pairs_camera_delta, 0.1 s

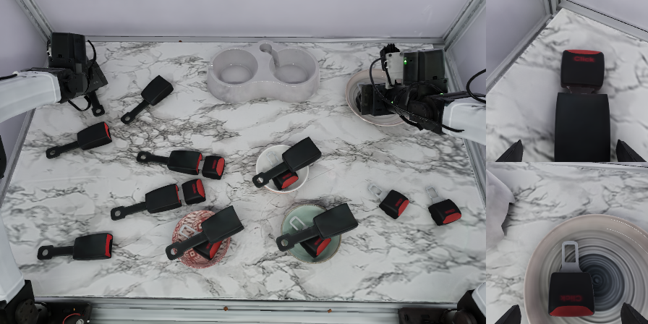R 320 -162 790, -9 -31 95, 99 -12 5, 79. L -430 -214 868, -37 -25 89, 86 -46 23, 78. Camera 720, -1 -44 -90

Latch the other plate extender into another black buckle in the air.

R: grip=+1 | L: position x=+6 y=+0 z=-38 rotation rx=-3.5 ry=+6.8 rz=-5.3 grip=+1
